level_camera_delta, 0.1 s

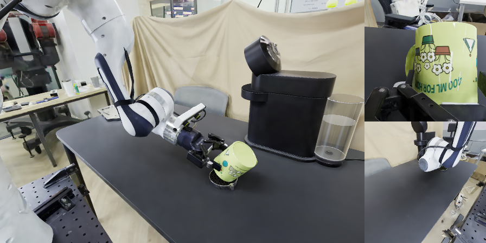R 110 361 482, 78 28 -56, -58 0 -82, 81. Camera 446, -3 42 91, 100 7 0

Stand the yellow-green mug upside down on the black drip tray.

R500503500500500500460
